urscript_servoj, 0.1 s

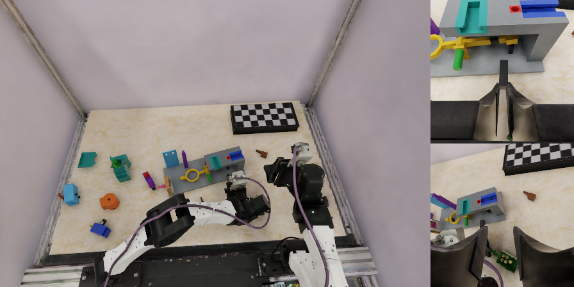R joints -3 37 32 -14 -15 13, 277 -267 222, 92 22 -32, 12 -94 -31, 43. L joints -72 142 101 -21 -74 -61, 304 -131 41, 95 17 -26, 18 -98 1, 13. Camera -131 -43 983, 56 -3 -83, -6 -100 0
servoj([-0.0517, 0.6438, 0.5573, -0.2358, -0.2665, 0.2349]) # right
rq_move(135) # right
servoj([-1.2528, 2.4734, 1.7604, -0.3608, -1.2966, -1.0718]) # left
rq_move(219) # left

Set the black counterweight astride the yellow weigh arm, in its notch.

servoj([-0.0478, 0.6394, 0.5476, -0.1919, -0.2366, 0.2405]) # right
rq_move(134) # right
servoj([-1.2192, 2.4518, 1.7145, -0.2261, -1.3899, -0.9557]) # left
rq_move(255) # left
